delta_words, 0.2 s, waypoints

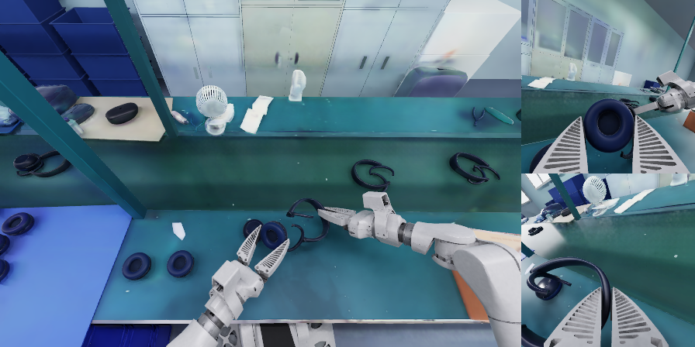R 219 664 317, -61 59 52, 78 35 52, 14. L 36 601 207, 57 13 81, 81 -25 -53, 83. Base. Camera 744, 0 81 59, 100 0 0

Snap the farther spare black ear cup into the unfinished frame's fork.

R right 0 close 14 L right 3 down 1 close 40 B500500500
